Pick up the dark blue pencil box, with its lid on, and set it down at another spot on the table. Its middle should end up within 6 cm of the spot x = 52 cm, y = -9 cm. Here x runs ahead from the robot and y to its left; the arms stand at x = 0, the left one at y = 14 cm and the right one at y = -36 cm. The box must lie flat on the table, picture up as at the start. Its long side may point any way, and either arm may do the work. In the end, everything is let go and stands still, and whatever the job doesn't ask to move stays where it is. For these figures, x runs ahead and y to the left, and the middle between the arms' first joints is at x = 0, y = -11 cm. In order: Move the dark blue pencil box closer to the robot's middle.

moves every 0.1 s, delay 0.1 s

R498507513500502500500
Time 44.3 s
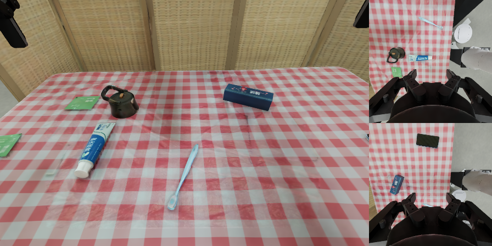C544 R560519308501600500498500400085e558436188 L434523306501600499502499400085e433436189

R497515526500504500500
R496519531500505500500
R495525538498507500500
R494528543497508501500
R493529548497508501500
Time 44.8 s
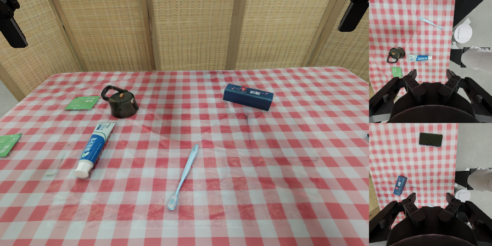C544 R560523315502600503495503400085e558433195 L434523306501600499502499400085e433436189

R494524539497507501500
R494524540498507501500
R494525542498508501500
R493526546499508501500
R494522538498507500500
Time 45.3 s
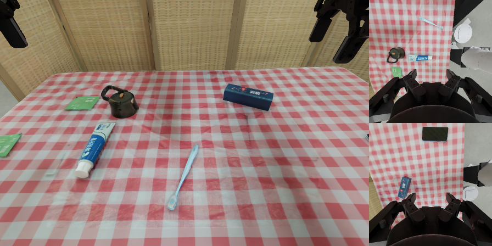C544 R558531328501600502487502401085e558429213 L434523306501600499502499400085e433436189

R494525539498507500500
R494526542498508501500
R494528546499509501500
R495524538499507501500
R494526540498508500500
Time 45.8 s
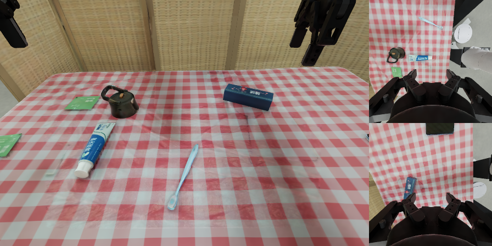C544 R557538341501600501479501402085e558428229 L434523306501600499502499400085e433436189

R494527542498508500500
R493528547499509500500
R495524539499507500500
R496526540499507500500
R496528542499507500500
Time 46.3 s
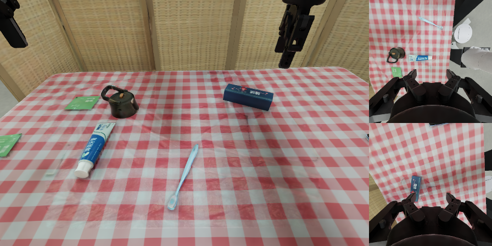C544 R555545353500600500471500404085e558431245 L434523306501600499502499400085e433436189

R495529547499508499500
R496525539499506499500
R495529540499506499500
R495532540499506499500
R495534540500507499500
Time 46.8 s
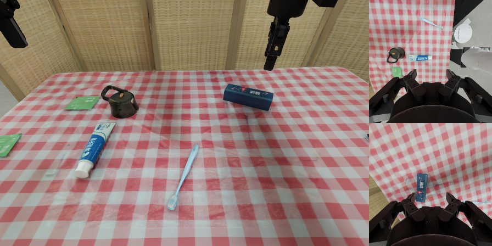C544 R554553366499600500464499407085e558436259 L434523306501600499502499400085e433436189

R495531536500506499500
R496531528500505499500
R497529522499504498500
R498527517500504498500
R498524514500503498500
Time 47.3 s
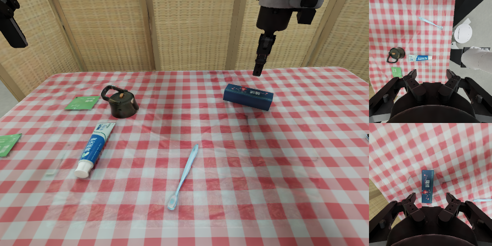C544 R552562374498600499458498409085e559442270 L434523306501600499502499400085e433436189

R499521512500503498500
R499518510500502498500
R500516509
R500515509500502498500
R500516509500502498500
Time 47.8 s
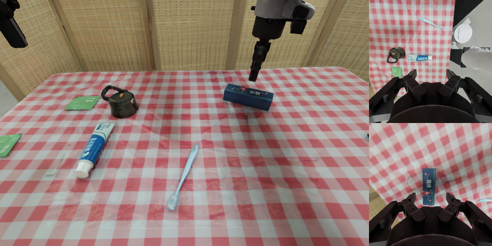C544 R552567377498600499456498410085e558445274 L434523306501600499502499400085e433436189

R500514508500502498500
R500512507
R500510506
R500508506
R500507506
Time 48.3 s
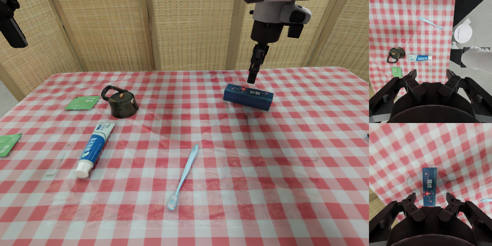C544 R552569377498600499455498411085e558446276 L434523306501600499502499400085e433436189

R500506505
R500505503
R501503502
hold
hold
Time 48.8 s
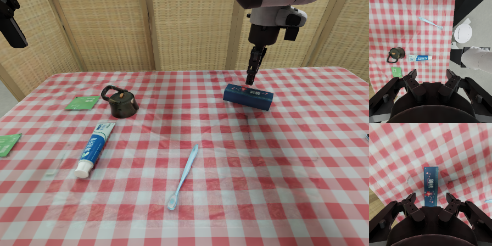C544 R552571379499600499454499411085e558448277 L434523306501600499502499400085e433436189

R501498499
R500498499
R500499498
R500499498
R500499498
R500499498
R500499498
R500513497
R500527496
R500542496
R500552496
R500545498
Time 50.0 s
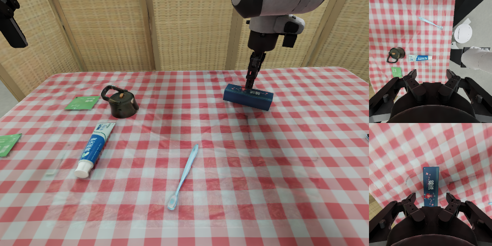C544 R552577378499600499454499411085e558449279 L434523306501600499502499400085e433436189

R500538499
R500531501
R501520502501500500460
R501512503501500500460
R501506503501500500460
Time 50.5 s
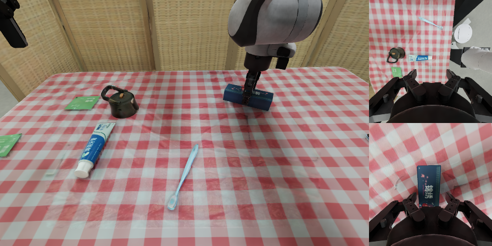C544 R552590377499600499455498411077e558455285 L434523306501600499502499400085e433436189

R501502503501500500460
R500502503501500500460
R500502502500500499460
R500502502500500499460
R500502502500500500460
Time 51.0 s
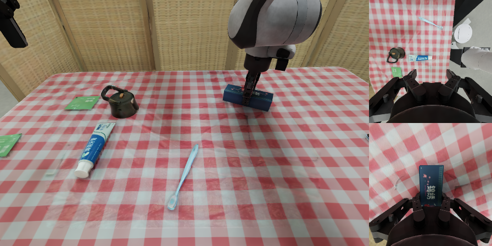C544 R552590378499600499455499411048e558455285 L434523306501600499502499400085e433436189

R500502501500501500460
R500502501
R500502501
R500502501
R500502501
R499489501
R498475500
R494464499
R491454495
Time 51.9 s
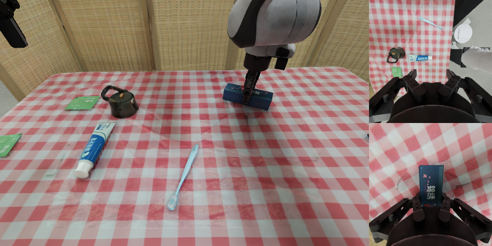C544 R552589379499600500454500411048e557455285 L434523306501600499502499400085e433436189

R492459490
R494467488
R497478486
R499485485497499500490
R500488485497499500490
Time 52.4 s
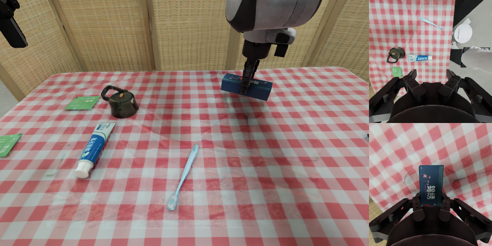C544 R550581381500600502454502411048e557452282 L434523306501600499502499400085e433436189

R500489485497499500490
R500488487
R500490490
R499493493
R499497496
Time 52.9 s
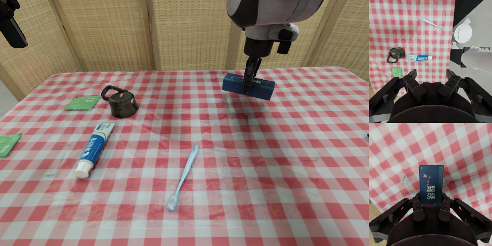C544 R550578378500600499454500411048e557450280 L434523306501600499502499400085e433436189

hold
R499503501
R499503503
R499502503
R499502504
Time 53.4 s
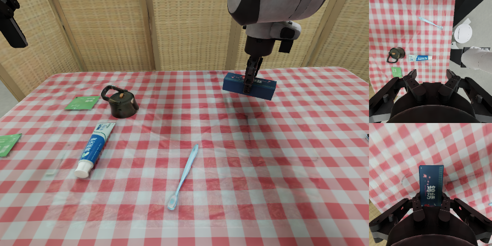C544 R550578376500600499454499411048e557449279 L434523306501600499502499400085e433436189

R499502504
R500502504
R500502504
R500502504
R486502499
R472501493
R469501492
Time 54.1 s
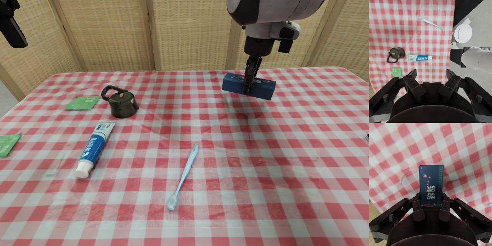C544 R548578376500600499455499411048e556449279 L434523306501600499502499400085e433436189

R462501487
R459500483
R458499481501503500490
R456497479501503500490
R456495478502503499490
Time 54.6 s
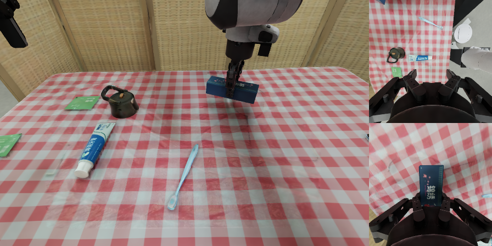C544 R533579372499600498457497410048e552449278 L434523306501600499502499400085e433436189

R458493478502504499490
R458493478502503499490
R459493478502503499490
R460493479503503499490
R460493478503503499490
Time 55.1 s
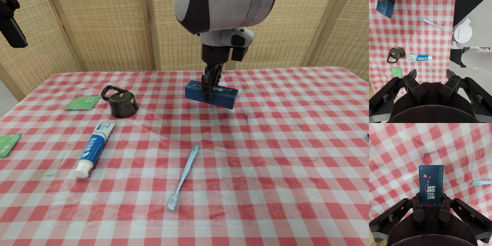C544 R516579366498600497457496410048e546448276 L434523306501600499502499400085e433436189

R460494478503503499490
R461494479503503498490
R464503480503503498490
R469509483503502498490
R475514486503502498490
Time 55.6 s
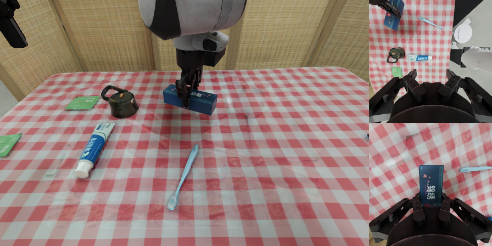C544 R499579359498600497456496410048e541447274 L434523306501600499502499400085e433436189

R481516490503502499490
R489520495503503499490
R495520498503503499490
R499519500503502499490
R500517501503502498490
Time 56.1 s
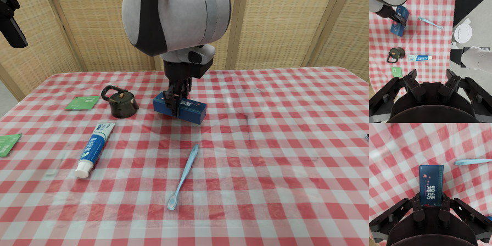C544 R492584355498600497456496410048e537449275 L434523306501600499502499400085e433436189

R500514501503502498490
R499513502503502498490
R499512502503502499490
R499512503503502499490
R500509503503502499490
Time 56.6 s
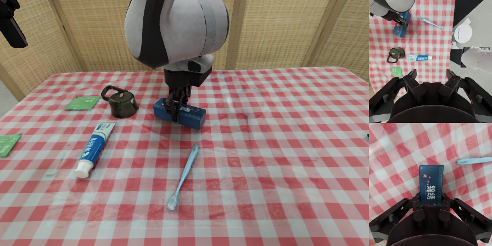C544 R492588355498600497456496410048e537451277 L434523306501600499502499400085e433436189

R500507503503502499490
R500504504503502498490
R500502504503502498490
R500502504503502498490
R500502504503502499490
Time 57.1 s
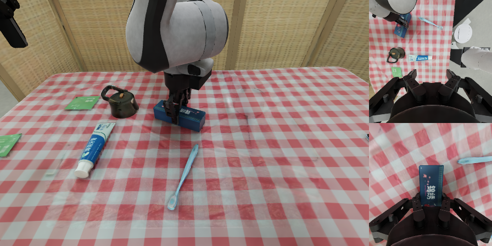C544 R492590354498600497456497410048e536452278 L434523306501600499502499400085e433436189

R500502504
R500502502
hold
hold
R501501500500500500518
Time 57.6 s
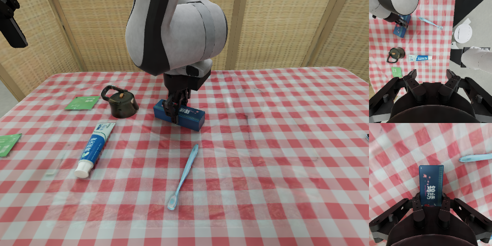C544 R491590355499600499454499411048e536452278 L434523306501600499502499400085e433436189

R501501500500500500518
R501501500500500500518
R501501499500500500511
hold
hold
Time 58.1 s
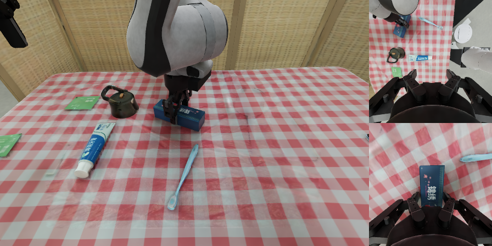C544 R492591356499600500454499411066e536453278 L434523306501600499502499400085e433436189

hold
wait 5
R500484499500500500519
R500469499500500500519
R500447499500500500516
R501429497499500499507
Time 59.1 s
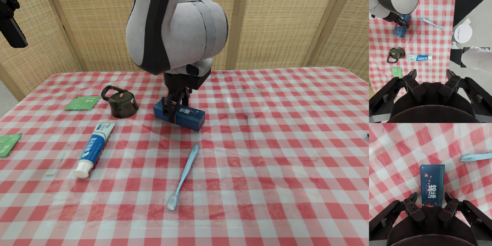C544 R491588357499600501454500411081e536451277 L434523306501600499502499400085e433436189

R502427493
R502433491
R502455490497500500500
R502476489496500501500
R502492489496500501500
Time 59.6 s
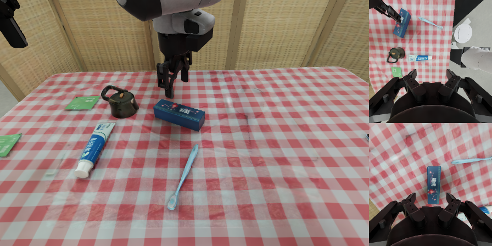C544 R491566358500600503454503411085e539443267 L434523306501600499502499400085e433436189

R501499489495500501500
R501499491496500501500
R500498492496499501500
R500497495497499501500
R501496497
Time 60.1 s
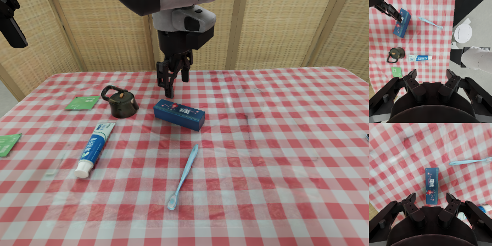C544 R492566356500600501453501411085e540442266 L434523306501600499502499400085e433436189

R501496499
R501496500
R500497501
hold
hold
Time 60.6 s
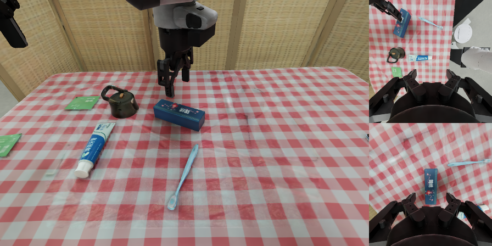C544 R492565355499600499454499411085e541442266 L434523306501600499502499400085e433436189

hold
hold
hold
hold
hold
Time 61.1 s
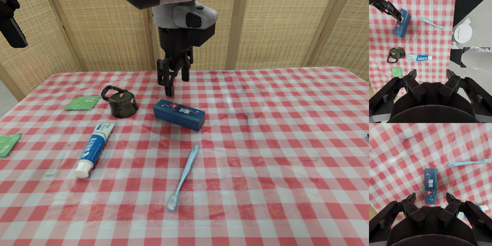C544 R492565355499600499454499411085e541442266 L434523306501600499502499400085e433436189

hold
hold
hold
hold
hold
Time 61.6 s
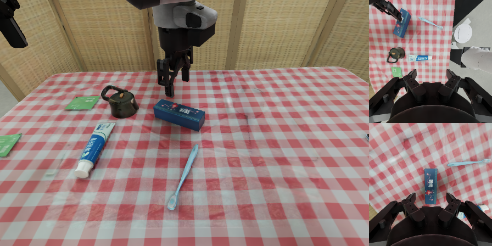C544 R492565355499600499454499411085e541442266 L434523306501600499502499400085e433436189

hold
hold
hold
hold
hold
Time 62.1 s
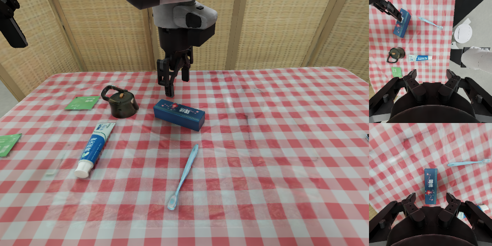C544 R492565355499600499454499411085e541442266 L434523306501600499502499400085e433436189

done
